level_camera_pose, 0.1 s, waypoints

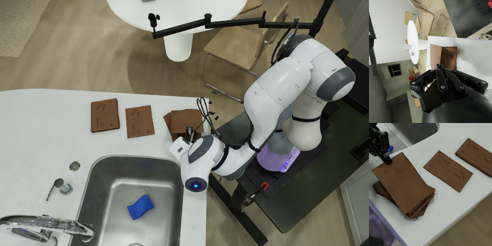R 24 941 565, -5 51 86, 5 86 -51, 6. Camera 1039, 0 84 55, 100 -1 0
R506735391495551586505586449006

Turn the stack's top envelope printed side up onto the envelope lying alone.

R504744391494550586503587450000
